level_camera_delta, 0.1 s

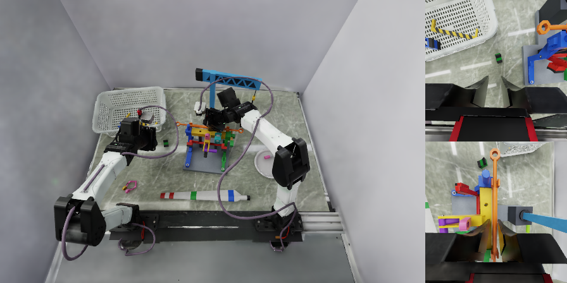R 4 781 533, -68 70 21, 12 -18 98, 21. L -251 813 470, 19 68 70, 98 -7 -20, 33. Camera 952, 2 86 50, 100 -2 0

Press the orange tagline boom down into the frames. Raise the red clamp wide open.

R501495499499500500506 L498528522485480504501
